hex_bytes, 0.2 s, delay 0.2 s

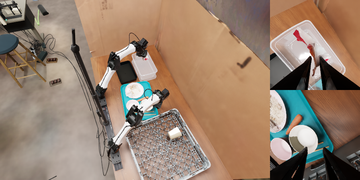R 159 1171 574, -10 97 23, 91 19 -37, 36. L 89 1094 1081, 34 87 37, 91 -21 -35, 23. Camera 1277, 0 85 53, 100 0 0

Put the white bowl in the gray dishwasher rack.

7CC83193C8047F27FD9967437B29B2872739825FFF
